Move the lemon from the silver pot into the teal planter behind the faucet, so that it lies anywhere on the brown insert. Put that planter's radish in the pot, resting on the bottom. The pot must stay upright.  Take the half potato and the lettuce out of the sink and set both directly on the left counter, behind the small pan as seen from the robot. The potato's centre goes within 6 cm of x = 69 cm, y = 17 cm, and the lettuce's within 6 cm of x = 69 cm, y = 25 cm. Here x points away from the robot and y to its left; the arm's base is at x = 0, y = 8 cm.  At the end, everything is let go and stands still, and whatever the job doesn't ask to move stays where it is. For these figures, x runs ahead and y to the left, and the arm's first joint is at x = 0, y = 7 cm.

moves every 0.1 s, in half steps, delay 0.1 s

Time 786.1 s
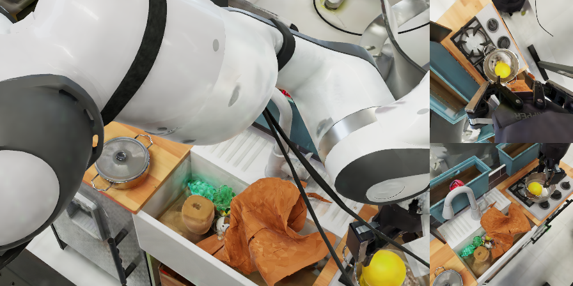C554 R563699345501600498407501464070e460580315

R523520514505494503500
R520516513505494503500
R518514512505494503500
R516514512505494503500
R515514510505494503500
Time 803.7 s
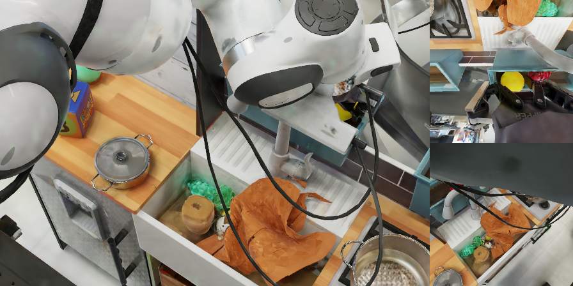C554 R553697411524591534418500557069e449588332

hold
hold
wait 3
R502460499503502497500
R501420498507500496500
R477410513509500495500
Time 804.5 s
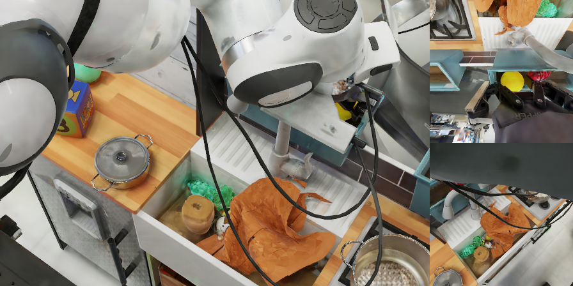C554 R553695411524591533418501557069e449587332

R456418523507500496500
R445444528505500496500
R442474531
R451494526503502495500
R464504518503502495500
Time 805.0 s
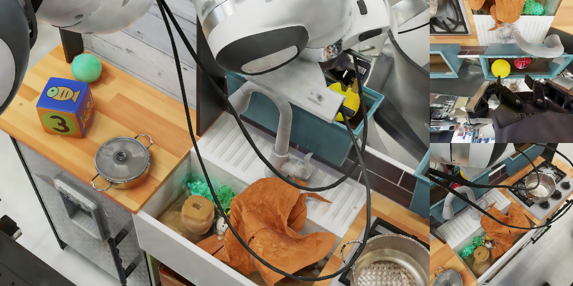C554 R545683416524590536418499557069e444576332

R477506513503502495500
R484502511503502495500
R491498511503502495500
R491496513505502495500
R492494515505502495500
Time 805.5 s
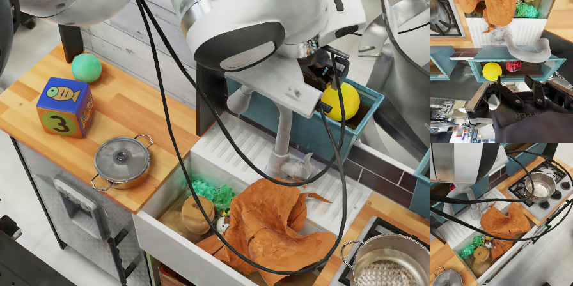C554 R539684418524591535418500557069e441574334

R492496515505502495500
R494496514505502495500
R499496513503502495500
R505494509503504495500
R508494506503504495500
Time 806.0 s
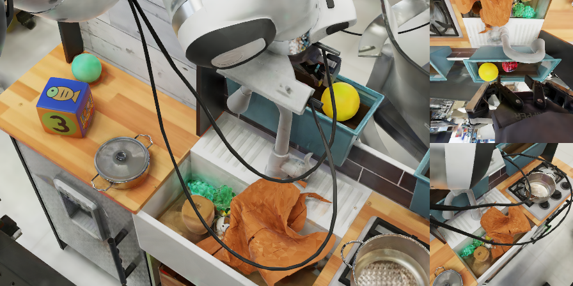C554 R537685420524591535418500557069e440574334

R510496506503502495500
R507496504503502495500
R507496504503500495500
R505498505
R501500504
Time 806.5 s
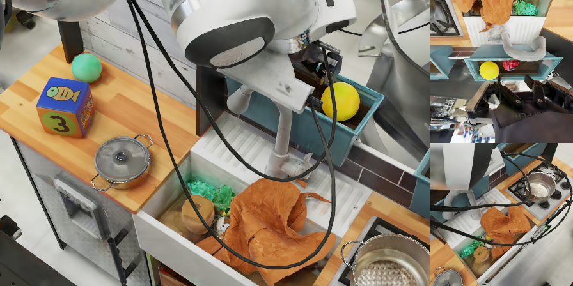C554 R538684420526590535418501558069e440574335

R499502504
R499502502
R499502502
hold
hold
hold
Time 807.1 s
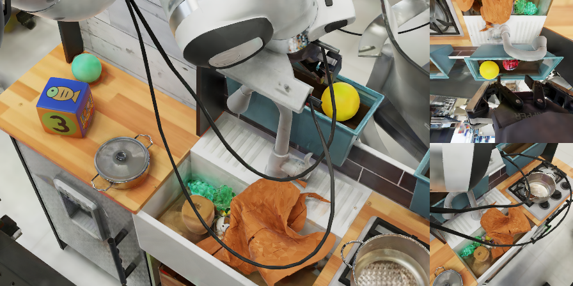C554 R538684420527590536418501558069e439574335

hold
hold
hold
R499520502500500500489
R495540505499500502489
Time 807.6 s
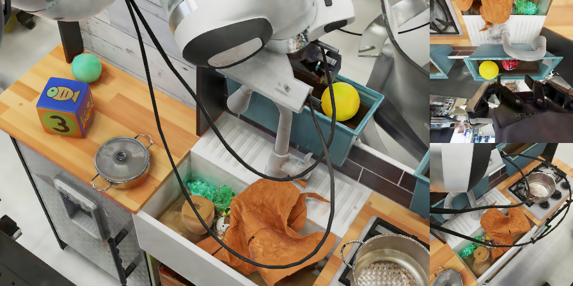C554 R537684420526590536418501557068e439574335

R497556505497500503492
R502560506495500504500
R508554508
R514536513
R514528515
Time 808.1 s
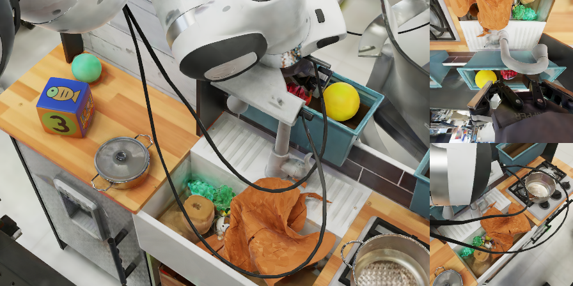C554 R535692419524591534418501557058e440577336

R516522514498502501500
R516522514
R516524512
R515526510
R513526509497504503500
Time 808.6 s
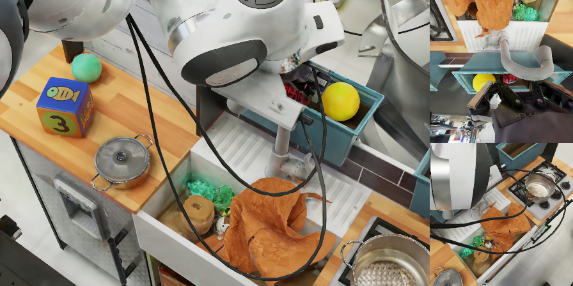C554 R535696420524591533417501556058e441581337

R513522511
R513516511
R513512509
R512508507
R512506507
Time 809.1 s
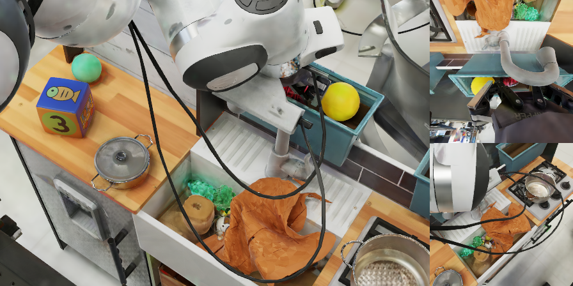C554 R535698420524591533418501557058e441583337

R512506507
R510506506
R509506504
R507506502
R505502503
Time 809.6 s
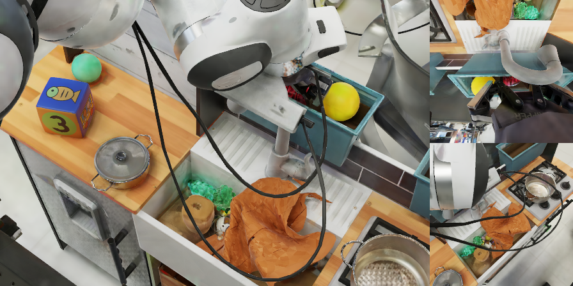C554 R536699421523592532418501558058e441584338

hold
hold
hold
hold
hold
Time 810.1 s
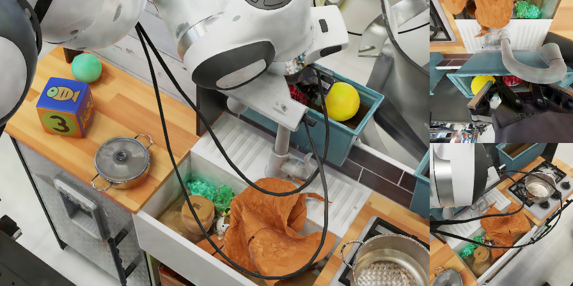C554 R537699421523592532418501558058e442586338

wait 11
R497500497500498500460
R497500497500498500460
R497500497500498500460
R497500497500498500460
R497500497500498500460
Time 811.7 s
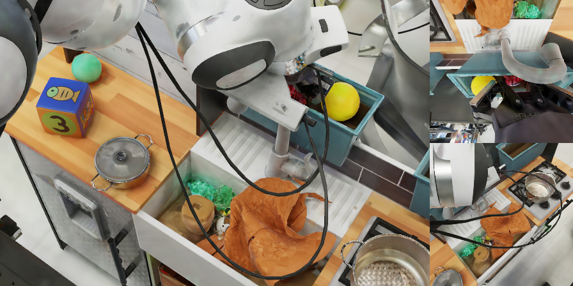C554 R537699421523592532418501558047e442586338

R497500497500498500460
hold
hold
hold
hold
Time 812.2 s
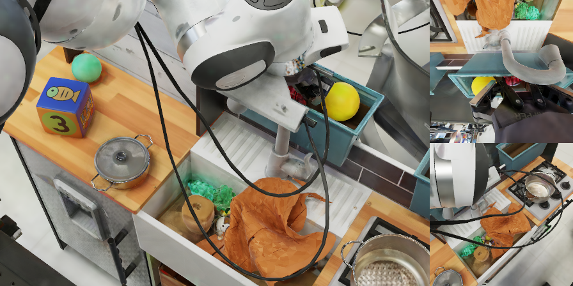C554 R537699421523592531418501557047e442585338

R502456506505500496490
R502412508511502495490
R519384493512502492490
R533372476512502492490
R549406451507502496490
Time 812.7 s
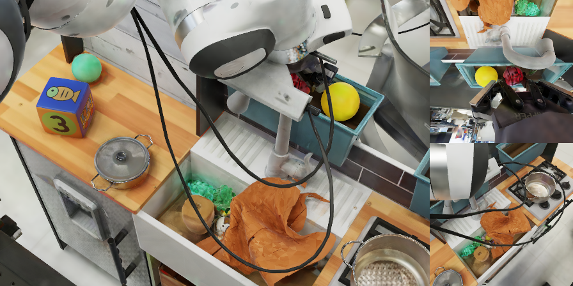C554 R538689421525590534418501557047e441580336

R559446436
R562480431501502502490
R562500431
R560504433499500504490
R558502440
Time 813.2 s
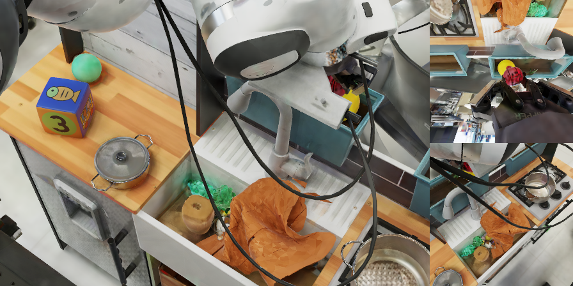C554 R550680408527590535418502558047e445572329

R556502439498498507490
R553500437496500507490
R551500438496500507490
R548504433493500506490
R542508426490498507490
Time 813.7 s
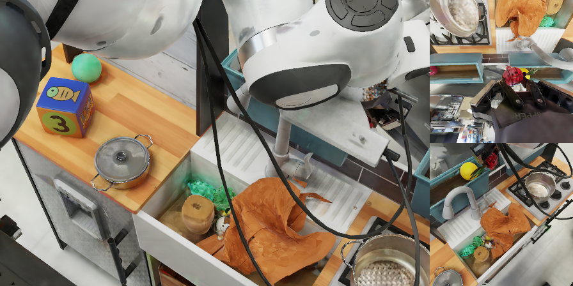C554 R558681393524592532418501558047e450572324

R539512423488498508490
R536512421488500508490
R536514419488500508490
R534514420488500508490
R533516418488500508490
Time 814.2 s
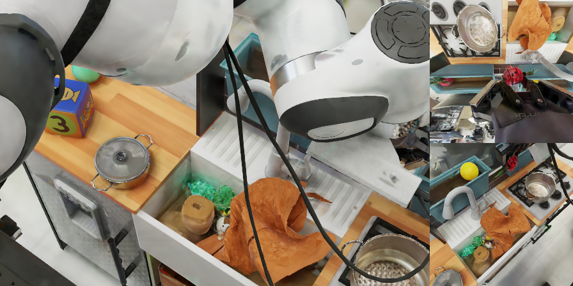C554 R562685377518595525418500557047e454572319

R533520416486500508490
R533522418486500508490
R534532420487500506490
R535542426489500505490
R535548432488500503490
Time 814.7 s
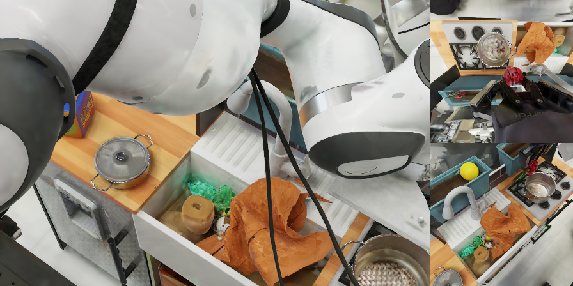C554 R565688360512598518418499557047e457572315

R533542453490500503490
R532540466492500500490
R531536477494500500490
R532536481
R533534483
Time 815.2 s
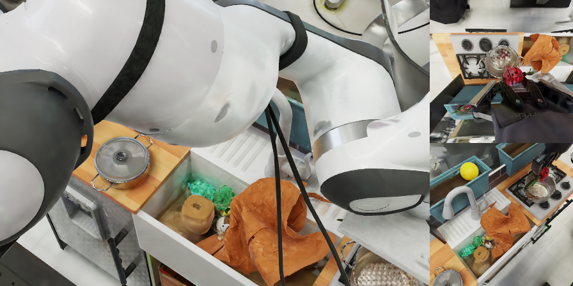C554 R566694350509599515418499558047e459575313

R533530485496500499490
R534526488
R533522491
R531520491495500497490
R529520492
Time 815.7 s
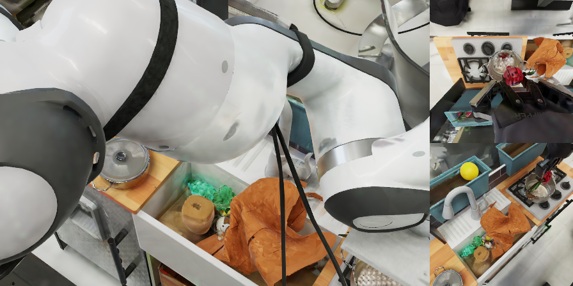C554 R567699346508599513418499558047e461577312

R529520494
R530516496
R531512500
R530510502
R530508502
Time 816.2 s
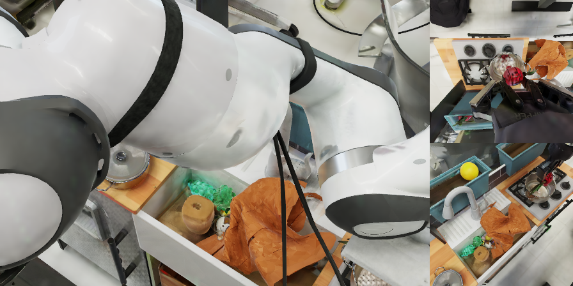C554 R567701345508599512418499558047e462578312

R528508503
R528508503
R526506505
R523500508
R519492509
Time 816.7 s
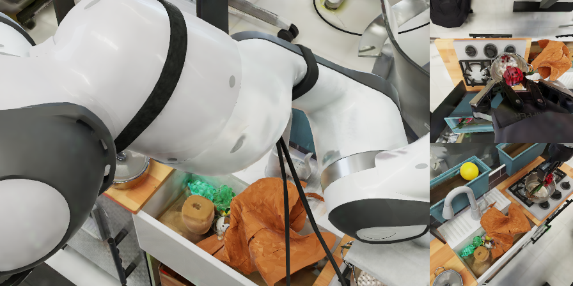C554 R568703344508599511418500557047e462581312

R513488509
R506488507
R501492504
R496498501
R496500499
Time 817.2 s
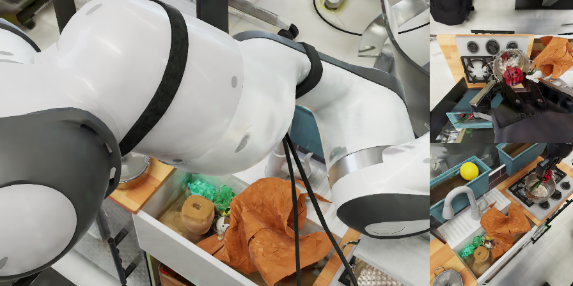C554 R571702345510599512418501557047e463583312

R493500498
R495500497
R495500497
R495500497
R495500497
R495500497
R496500499
R496498499
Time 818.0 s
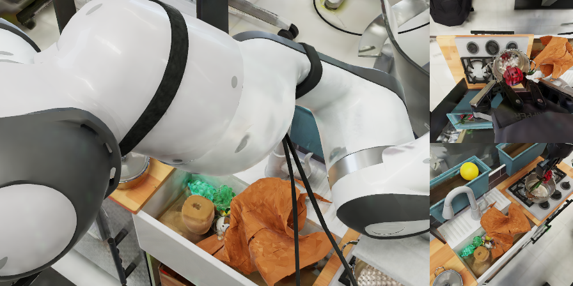C554 R571702345509599511418501558047e463583312

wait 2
R498496501
R500496500
R500496500
R494524500
R489552499
R492574500
R499582504
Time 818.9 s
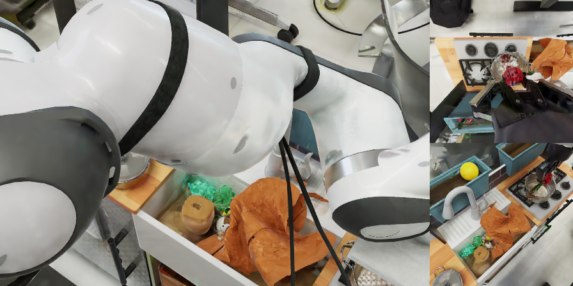C554 R568704344508599510418500558047e463583313

R507582509
R513560509
R520550511
R525540514505500496490
R525538516505500496490
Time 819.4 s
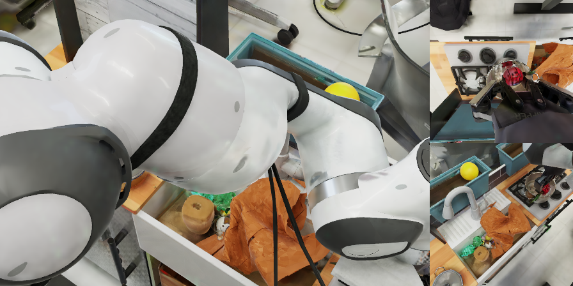C554 R566715343507599508418501558047e464588314

R525538516507500496490
R525538514507500496490
R525538514507500496490
R527538513507500496490
R527536513507500496490
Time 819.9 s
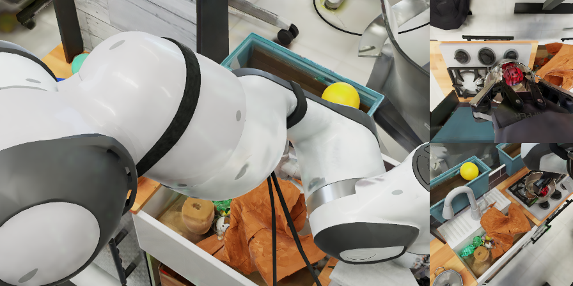C554 R565719343507599508418501557047e464591314

R527530513507502496490
R527524513507502496490
R527520513507502496490
R525518514507502496490
R524516512507502496490
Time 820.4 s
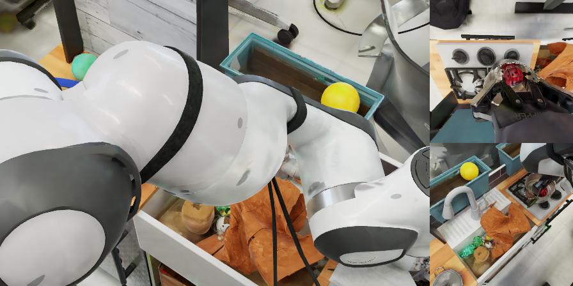C554 R566721343507599508418502557047e465594314

R522516512507502496490
R522514511507502496490
R519508509505500496490
R513500511
R509496510
